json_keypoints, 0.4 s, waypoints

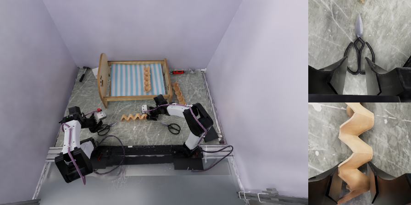R 249 -34 22, 0 72 -69, 98 15 16, 42. L 154 272 72, 38 -60 -71, -85 -53 -1, 32. Camera -193 -20 974, 51 -5 -86, 0 -100 6
{"right": {"points": [248.9, -120.6, 105.2, 218.4, -38.7, 17.2, 279.2, -29.2, 27.1]}, "left": {"points": [108.7, 343.0, 157.4, 131.5, 257.8, 72.0, 175.9, 285.4, 72.2]}}

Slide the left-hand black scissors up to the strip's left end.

{"right": {"points": [249.5, -120.9, 105.0, 219.9, -38.6, 17.6, 278.0, -29.5, 26.7]}, "left": {"points": [110.2, 336.3, 142.8, 131.6, 250.9, 57.3, 175.4, 278.1, 56.6]}}
